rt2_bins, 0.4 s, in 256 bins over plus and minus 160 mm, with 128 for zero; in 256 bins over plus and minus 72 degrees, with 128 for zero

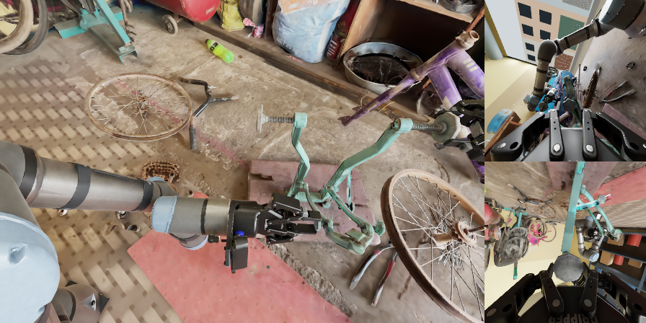R 594 -285 404, -26 96 1, -95 -26 -17, 66. L 348 -78 303, 27 -96 0, -29 -8 -95, 40. Camera 152 4 751, 54 19 -82, 33 -94 -1

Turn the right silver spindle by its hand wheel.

0 128 128 128 111 184 123 20 128 128 128 152 57 119 140
